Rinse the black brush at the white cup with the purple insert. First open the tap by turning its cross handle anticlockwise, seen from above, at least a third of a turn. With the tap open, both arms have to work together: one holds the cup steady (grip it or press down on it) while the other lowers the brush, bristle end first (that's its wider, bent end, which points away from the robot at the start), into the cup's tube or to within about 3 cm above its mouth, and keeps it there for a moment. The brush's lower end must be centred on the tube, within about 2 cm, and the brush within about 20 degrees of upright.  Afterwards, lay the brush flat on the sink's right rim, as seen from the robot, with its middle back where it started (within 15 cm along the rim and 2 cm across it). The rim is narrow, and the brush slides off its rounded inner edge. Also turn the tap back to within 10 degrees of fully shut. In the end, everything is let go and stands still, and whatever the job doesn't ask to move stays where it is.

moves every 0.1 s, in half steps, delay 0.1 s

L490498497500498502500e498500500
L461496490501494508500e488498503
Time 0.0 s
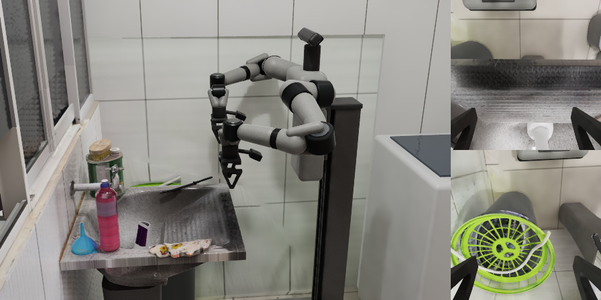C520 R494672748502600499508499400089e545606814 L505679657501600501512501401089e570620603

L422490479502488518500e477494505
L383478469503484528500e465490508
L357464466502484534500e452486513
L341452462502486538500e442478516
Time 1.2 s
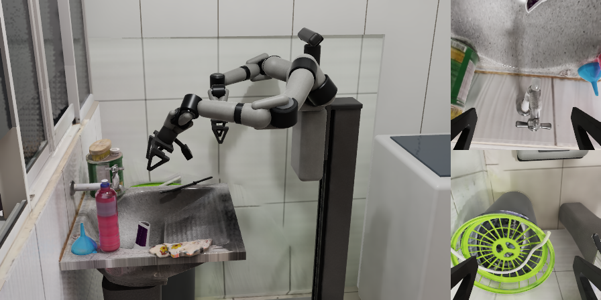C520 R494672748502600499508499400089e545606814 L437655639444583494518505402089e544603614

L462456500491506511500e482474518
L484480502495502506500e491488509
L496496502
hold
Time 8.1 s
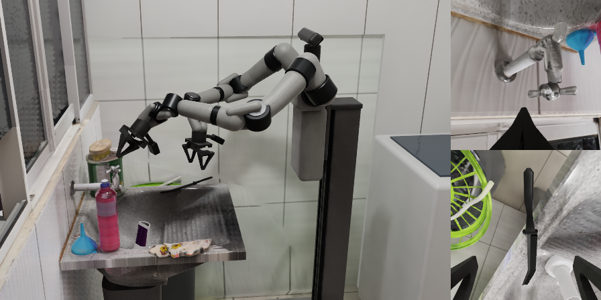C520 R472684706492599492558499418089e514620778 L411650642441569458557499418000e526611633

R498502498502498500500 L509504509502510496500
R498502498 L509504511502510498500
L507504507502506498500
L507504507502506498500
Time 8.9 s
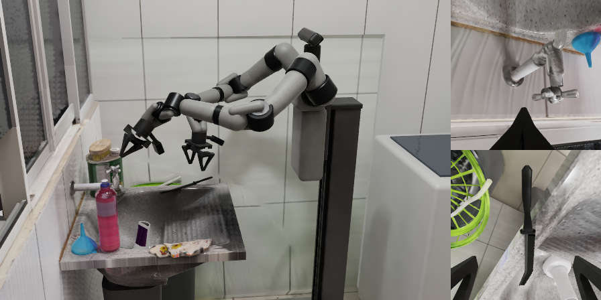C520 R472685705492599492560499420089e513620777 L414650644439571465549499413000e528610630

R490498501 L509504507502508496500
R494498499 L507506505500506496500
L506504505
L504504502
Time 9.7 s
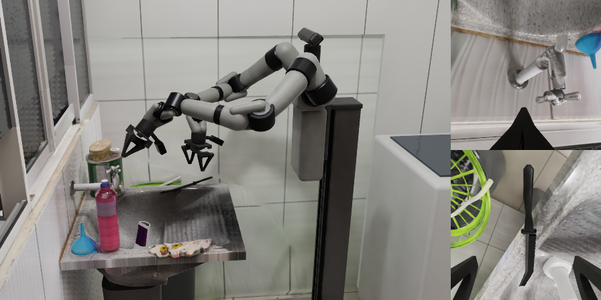C520 R471685705492599493560499420089e513619777 L415650645438572468545499411000e528610629

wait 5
L500502500e502502498
L499510494502502502500e505506494
L497524488500506504500e509510491
L497540473497510506500e512514487
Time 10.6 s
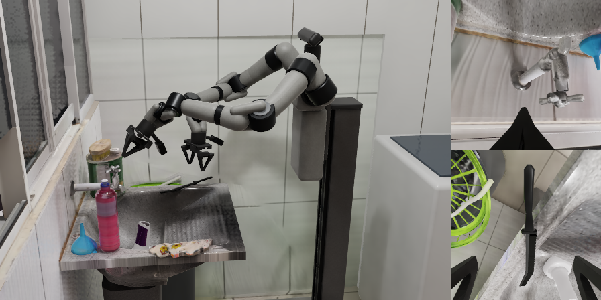C520 R471685705492599493560500420089e513619777 L415651646437572471543501410000e529610628

L500552466497512506500e516516486
L504564462497516506500e518520482
L511572459495518506500e520522482
L519578460496520504500e522524480
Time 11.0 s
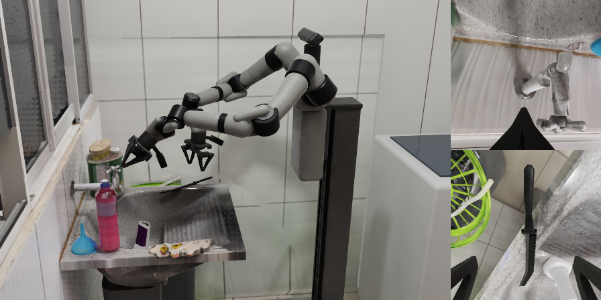C520 R471685705492599493560500420089e513619777 L415660642430568479531502405000e532613625

L524582463496524500500e524524483
L532584465496526498500e524522483
L544586469494528495500e526520483
L551586476497528494500e526520483
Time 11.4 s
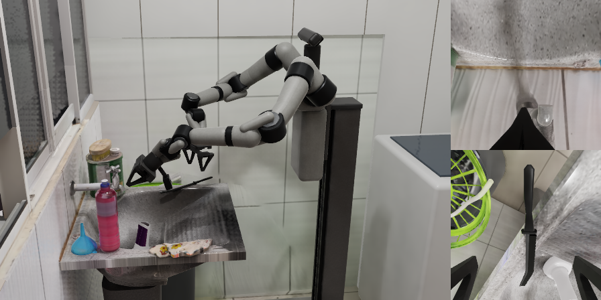C520 R471685705492599493560500420089e513619777 L420675637427568492512501401000e537617622

L553582476497528494500e526518485
L555574478497526492500e524516487
L554566482497524490500e519514488
L548556485499520492500e517510492
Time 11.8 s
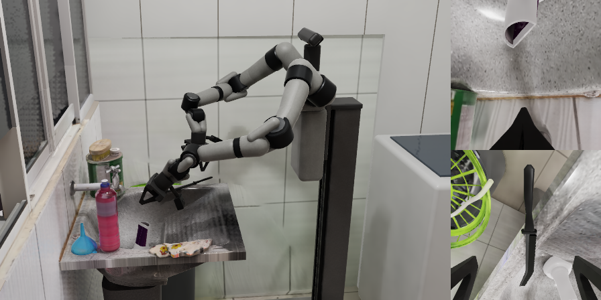C520 R471685705492599493560500420089e513619777 L431690634430572507491500400000e541621619

L540544486499514494500e513508493
L525528489496508496500e509506495
L509510493e502502498
L500504496
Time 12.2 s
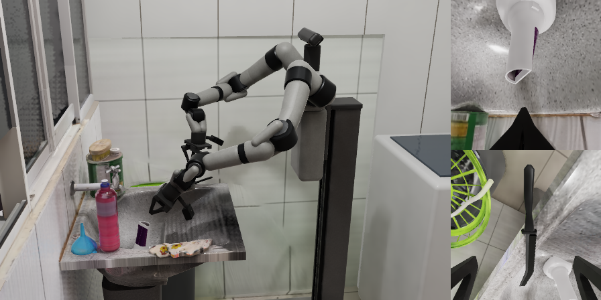C520 R471685705492599493560500420089e513619777 L438697633435575512482501402000e544622617

hold
hold
hold
R507506505495500507488 L496510502500502502540
R517512510490500513488 L496520504500502502540
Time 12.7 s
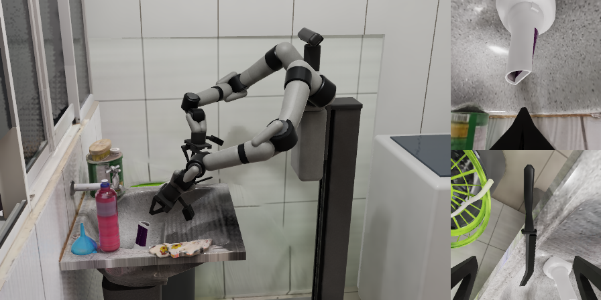C520 R471685705490599493560501420086e513619777 L438697632435575512481500402004e544622618

R523518511489502507494 L493516505500502500540
R520526520491504507480 L493518511502504500527e482496516
R516518516488504513480 L491520507500504502514e478494518
R525518513486502513490 L489520507500504502506
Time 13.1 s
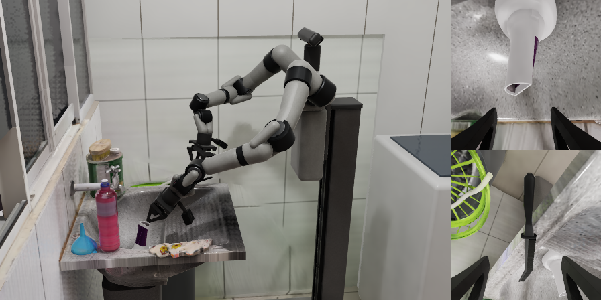C520 R474686706481597486561501421061e519625785 L438702633435575513479499402052e542623620

R526524517487502511500 L486514513502504504500
R524522517489502511480 L488516513
R524522517489502511480 L489516507502502502500e477494522
R522520515489502511490 L492516503e473488523
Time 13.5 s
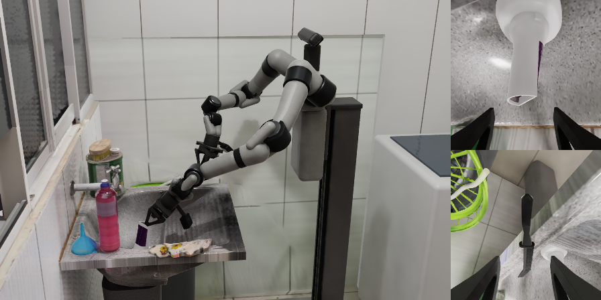C520 R478689709471593479561501421040e527631793 L436706634435574515477499403055e539624623

R520518514491502509500 L489506505
R519516512491502507500 L483496510502502504500
R513514508491502505492 L487504511
R509518505496502504492 L488506503e479494524
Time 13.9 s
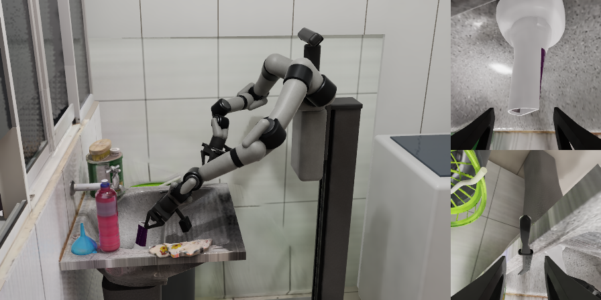C520 R481692711464589473561500421034e535634798 L435708635435574516476500403055e535623626

R508518503496502504500e511494511 L490508503e477492526
R508514501494500503500e509488511 L489502507
R512514503 L485496510
R504506500498500502500 L489500507
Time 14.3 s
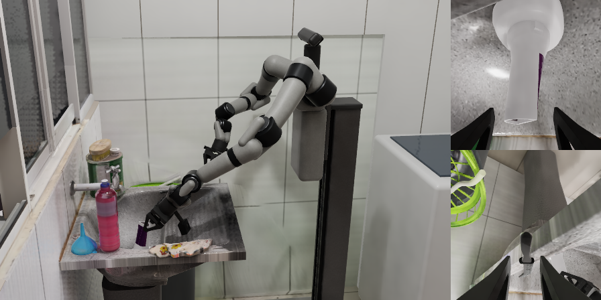C520 R482695712461588471560500420027e537634800 L434710635435574516476499403055e532623630

R507508495 L492502503
R509512495 L492502503e481494524
R507514495e498492502 L492504503e479494528
R506516497e496490502 L487500507
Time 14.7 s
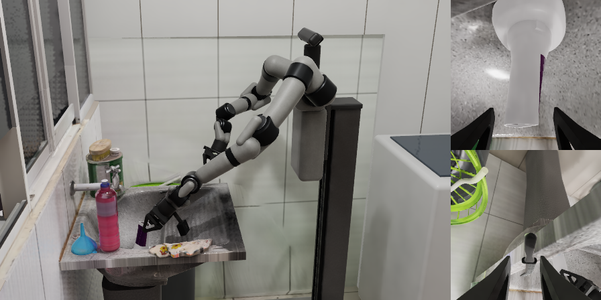C520 R482696712461587471561500420027e538634800 L434712634435575516476499403055e530623633

R498512502 L483494510
R492508501 L487500509
R496508500 L492502503
R498508500 L492504503e485502526
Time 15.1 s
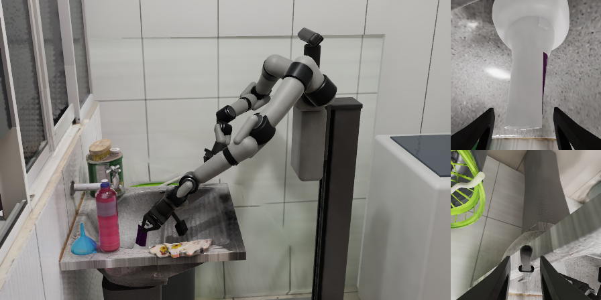C520 R482698712461587471561500421027e537633800 L432712635435574516476500403055e528623636

R500508498e496490502 L493508505e482504532
R500508500e496486502 L491506507
R500504502 L487500511
L491500509
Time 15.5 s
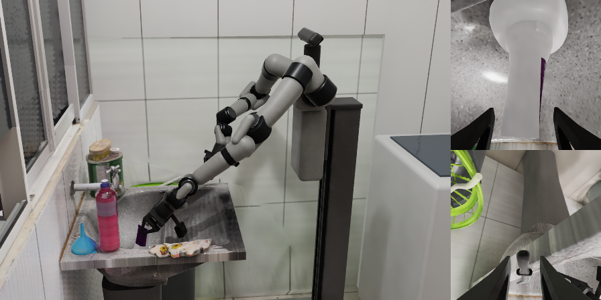C520 R482699711461587470561500421027e536632800 L431713635435574516476500403055e525624641

R502504500 L499504506
R502506500 L502504502
R502504500
hold
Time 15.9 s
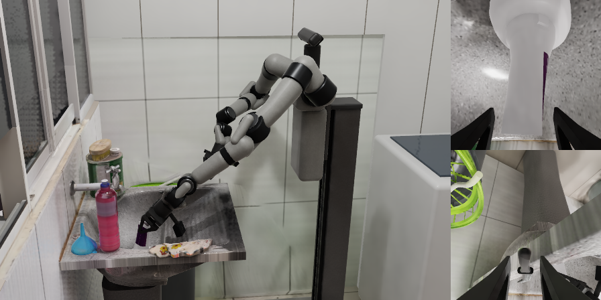C520 R482699711461587470561500420027e536632800 L430713636434574516476500403055e524624642

hold
hold
R500504500
R498508502
R498506502500500500494 L500500500500500500494
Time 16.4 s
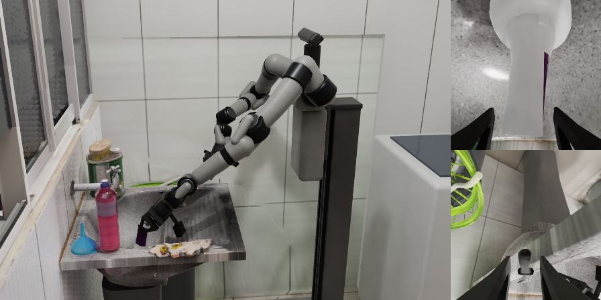C520 R482699711461587470560499420027e536632800 L430713636434574516475500403055e524624642

R500502500500500500494 L500500500500500500494
R502502498500500500488 L500500500500500500488
R502502500500500500488 L500500500500500500488
R500502500500500500490 L500500500500500500488
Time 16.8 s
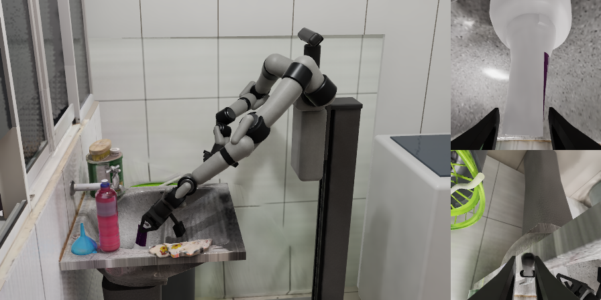C520 R481700712461587470560500420014e536632800 L430713636434574516475500403043e524624642

R500500500500500500493 L500500500500500500488
R502500500500500500495 L500500500500500500488
R502500500500500500495 L500500500500500500488
R500500498500500500504 L500502500500500500488
